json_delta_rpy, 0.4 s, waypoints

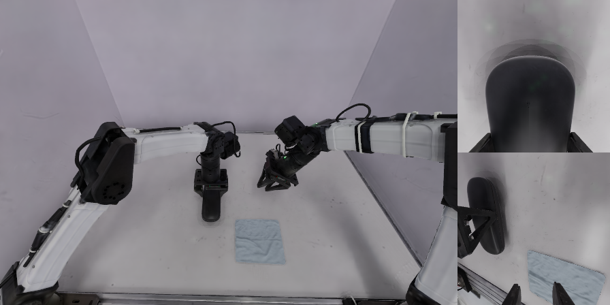R 309 -107 114, 0 52 -86, -2 -86 -52, 26. L 331 63 41, -1 1 -100, 5 -100 -2, 58. Camera -92 5 594, 76 0 -65, 2 -100 2

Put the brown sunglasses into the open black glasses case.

{"right": {"position": {"x": 0.1, "y": 0.0, "z": -2.0}, "rotation": {"roll": -0.2, "pitch": 0.2, "yaw": 0.1}}, "left": {"position": {"x": 0.0, "y": 0.7, "z": 0.0}, "grip": 0.96}}
